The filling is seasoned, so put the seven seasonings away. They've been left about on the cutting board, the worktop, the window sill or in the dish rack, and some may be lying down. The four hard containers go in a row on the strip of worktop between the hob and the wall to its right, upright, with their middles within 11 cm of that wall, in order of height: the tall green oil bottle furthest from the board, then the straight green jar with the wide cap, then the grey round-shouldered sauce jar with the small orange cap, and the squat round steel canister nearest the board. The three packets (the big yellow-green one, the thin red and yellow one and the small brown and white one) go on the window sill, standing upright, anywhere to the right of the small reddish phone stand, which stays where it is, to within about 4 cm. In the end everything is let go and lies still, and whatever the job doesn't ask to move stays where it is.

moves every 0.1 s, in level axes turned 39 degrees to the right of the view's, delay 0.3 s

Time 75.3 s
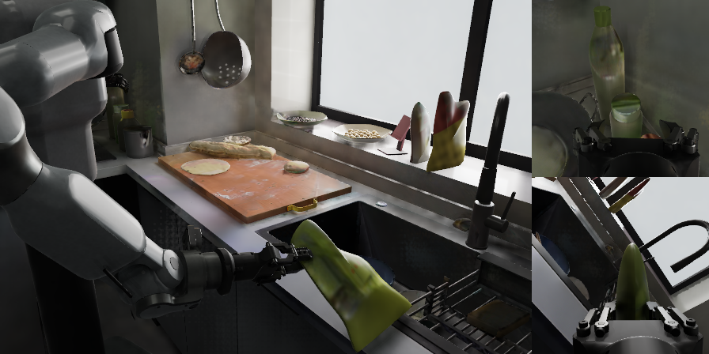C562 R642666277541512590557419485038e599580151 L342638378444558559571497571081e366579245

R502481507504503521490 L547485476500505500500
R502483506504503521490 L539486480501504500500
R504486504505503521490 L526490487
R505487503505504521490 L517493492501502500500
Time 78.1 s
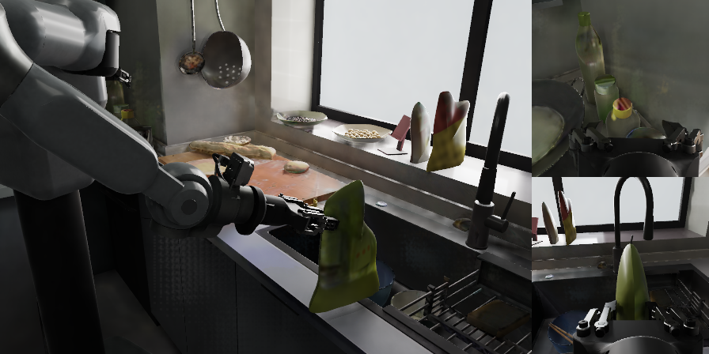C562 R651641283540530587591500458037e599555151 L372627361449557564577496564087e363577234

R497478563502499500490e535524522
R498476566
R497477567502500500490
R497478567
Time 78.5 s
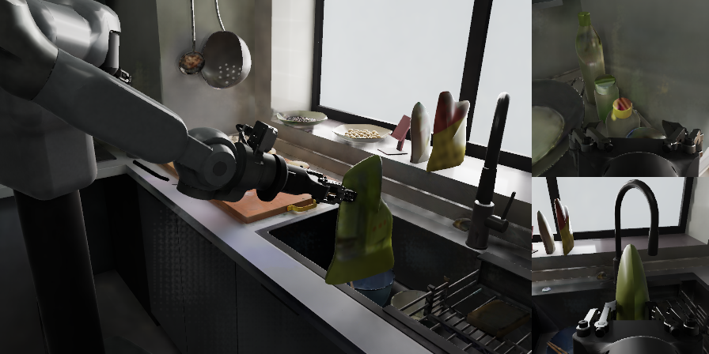C562 R653632298542532585590500455037e606556155 L372627361449557564577496564087e363577234

R496477568502499500490
R499478567
R499479567501499499490
R500481567501500499490e532518559
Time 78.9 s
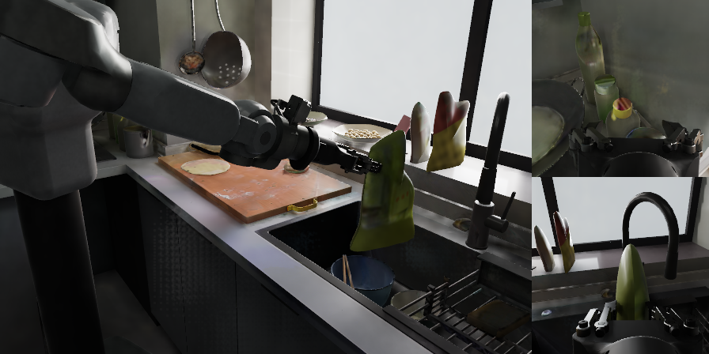C562 R654625321544531584588501453037e621565169 L372627361449557564577496564087e363577234

R500482567e527514561
R501484567502500500490
R502487566
R502488566501500499490
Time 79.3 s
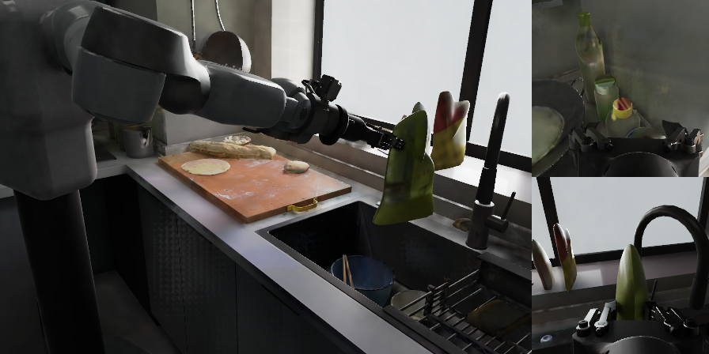C562 R656619345546531584587502452037e634571190 L372627361449557564577496564087e363577234

R502490566
R503492565500500499490
R504492565
R505493565501500499490
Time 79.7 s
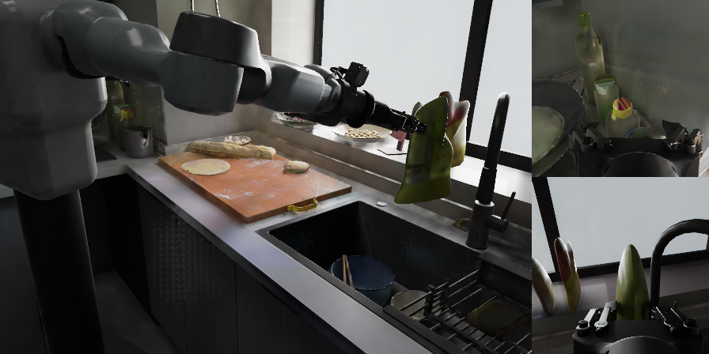C562 R658615369547530583587503450037e641571214 L372627361449557564577496564087e363577234

R505494565501501499490
R505497564
R504498564
R505497562500501499490
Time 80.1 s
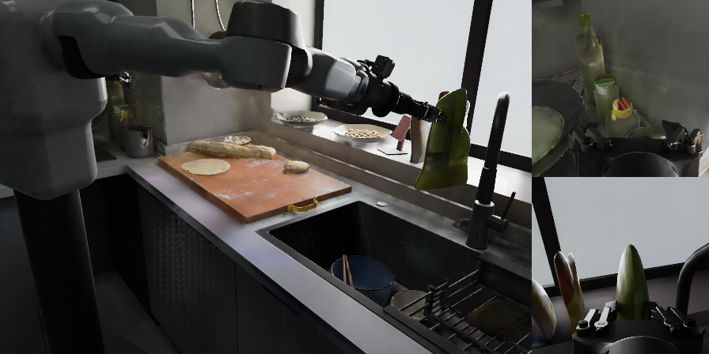C562 R661613393548530583586504449037e640568238 L372627361449557564577496564087e363577234

R506498561
R504501555
R505503549
R507508539
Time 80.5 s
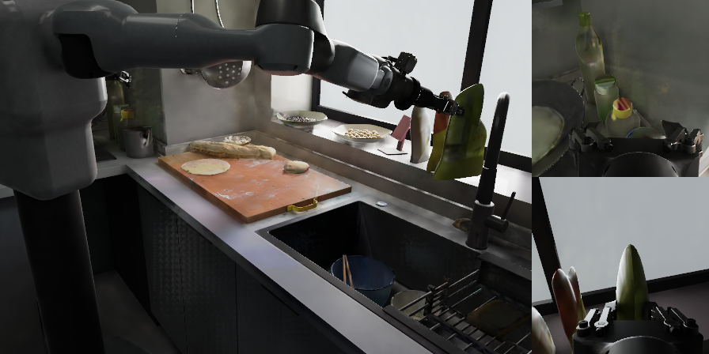C562 R665613417549530582585505447037e634566261 L372627361449557564577496564087e363577234

R508510534
R506509524
R503506517
R501502509
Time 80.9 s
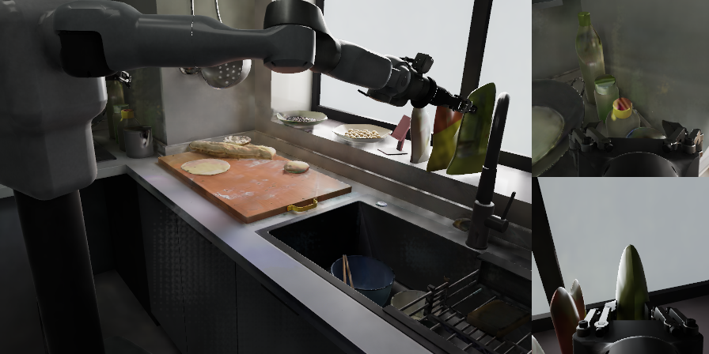C562 R668615434549529582585504448037e623567279 L372627361449557564577496564087e363577234

R500500504
hold
hold
hold
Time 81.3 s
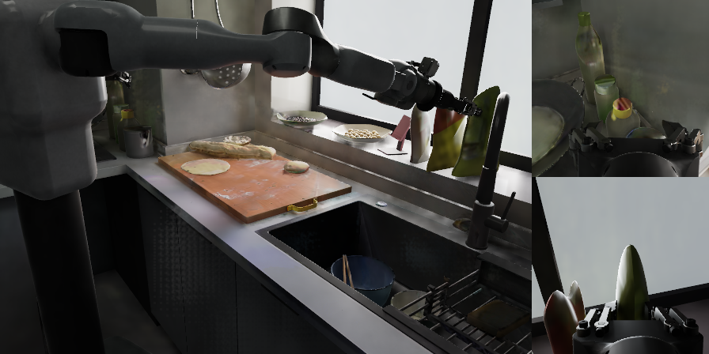C562 R669617439549529582585504448037e617570286 L372627361449557564577496564087e363577234

hold
R501501502
R503503504
R502506503
R500507502
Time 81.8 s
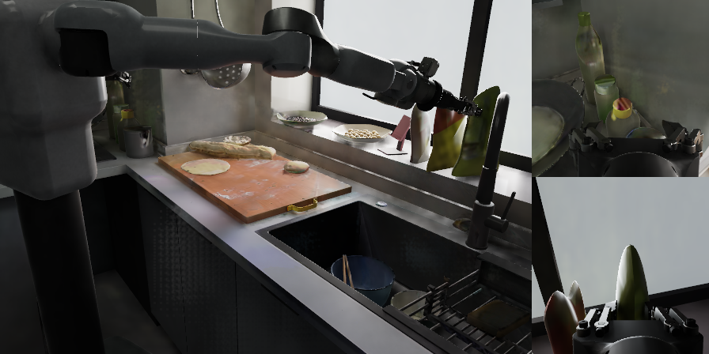C562 R670617440549529582585504448037e616570286 L372627361449557564577496564087e363577234

R499505501
R499504500
R499504499500500500527
R499504499500500500527
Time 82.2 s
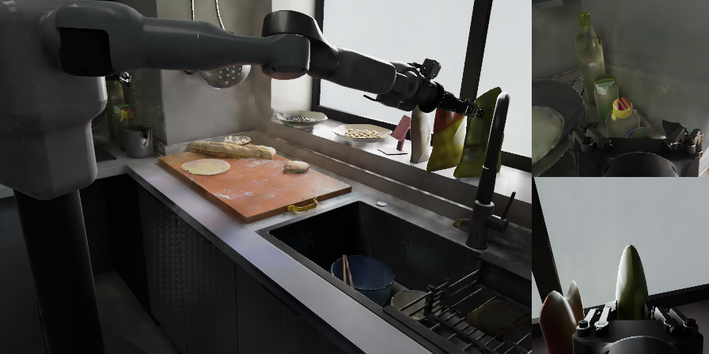C562 R670618441549529582585504447037e615572288 L372627361449557564577496564087e363577234

R500503499499500500523
R500503499499500500507
R500502499
hold
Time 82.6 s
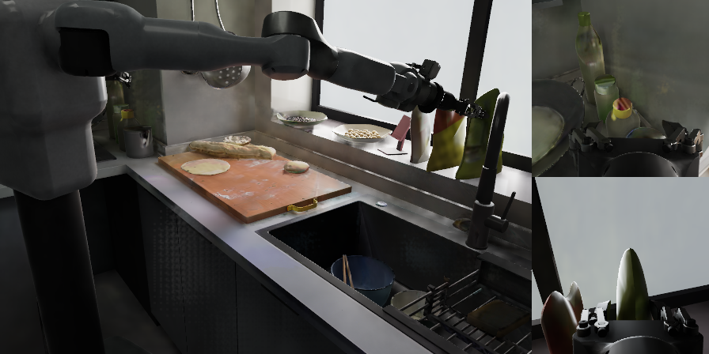C562 R670618441549528582585504448058e615572288 L372627361449557564577496564087e363577234

hold
hold
hold
hold
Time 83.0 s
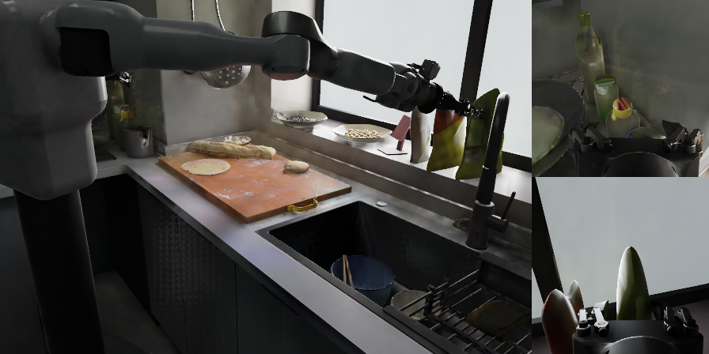C562 R670619441549529582585504448062e615572288 L372627361449557564577496564087e363577234

hold
R499499495
R496497491
R492491484
R489487478
R483484467
R480481460
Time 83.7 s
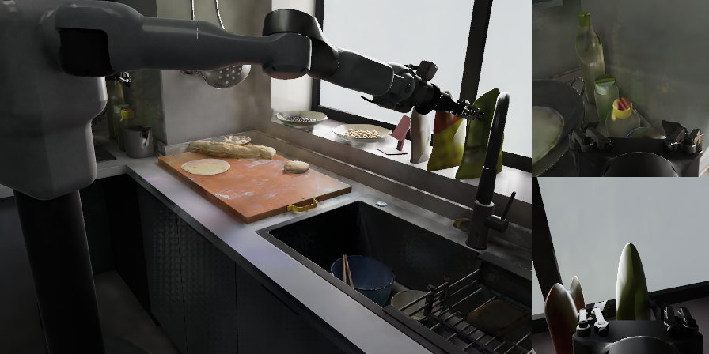C562 R668619438550529582585503447062e618570284 L372627361449557564577496564087e363577234

R478479457
R478478457
R480481461
R481483465
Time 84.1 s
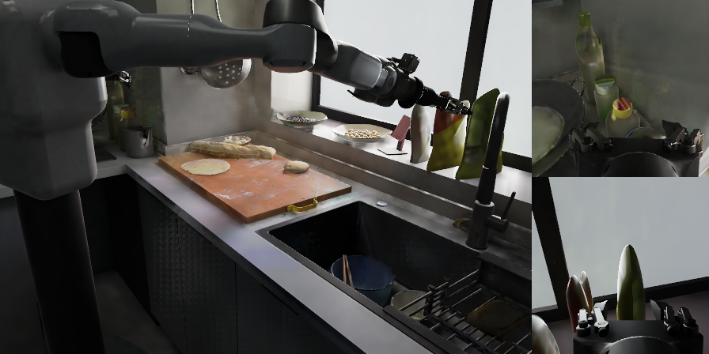C562 R661614425550529582585503447062e629566271 L372627361449557564577496564087e363577234

R488487476
R492490486
R497494494
R499496498
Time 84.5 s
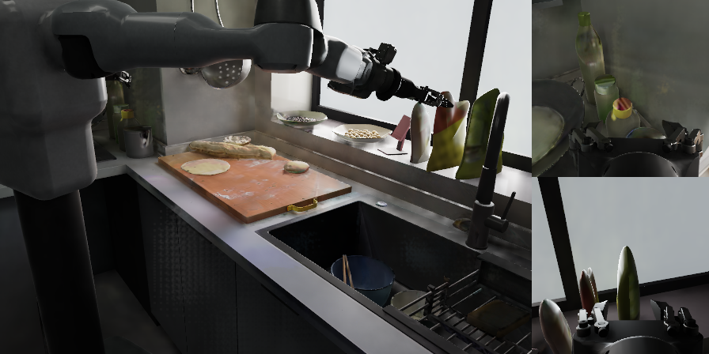C562 R653608411550529582585503447062e636565257 L372627361449557564577496564087e363577234

R500496500
R500496501
R500496501
R500497501
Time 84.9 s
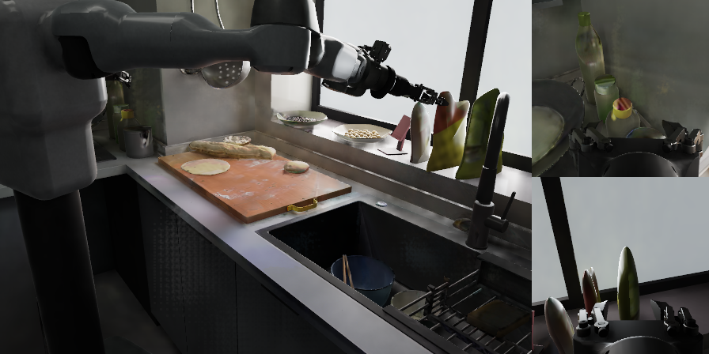C562 R652607408549529582585504447062e637565254 L372627361449557564577496564087e363577234

R500498501
hold
hold
hold
hold
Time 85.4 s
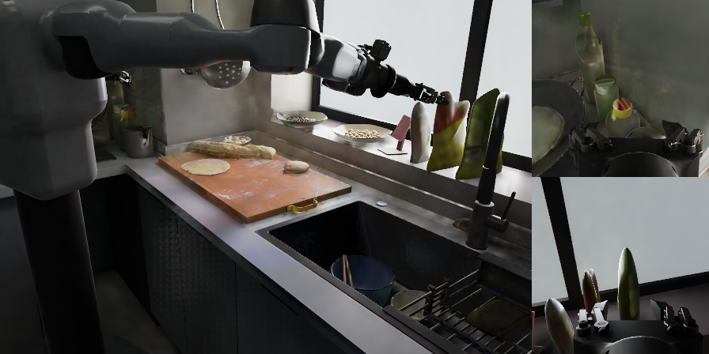C562 R652606408549529582585504447062e637565254 L372627361449557564577496564087e363577234

hold
hold
hold
hold
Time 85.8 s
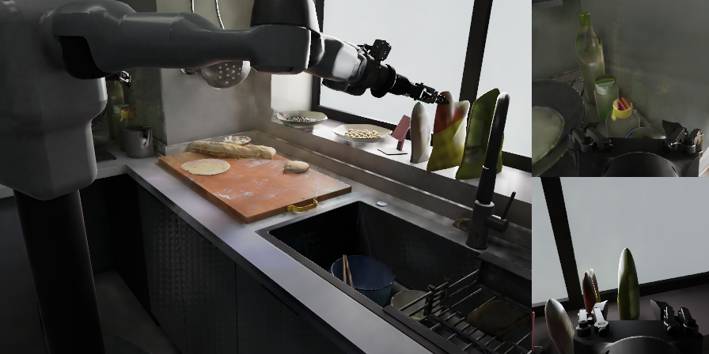C562 R652606408549529582585504447062e637565254 L372627361449557564577496564087e363577234

hold
hold
hold
hold
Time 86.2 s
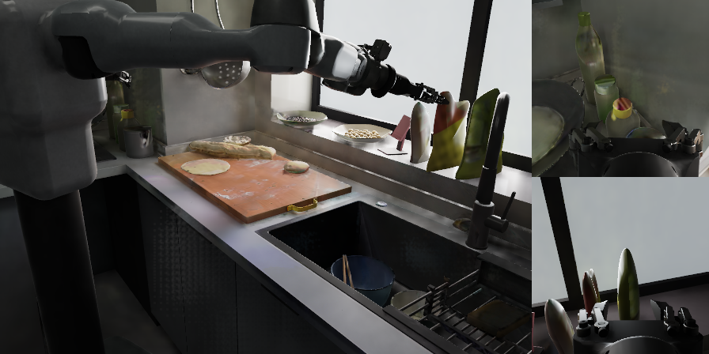C562 R652606408549529582585504447062e637565254 L372627361449557564577496564087e363577234

done
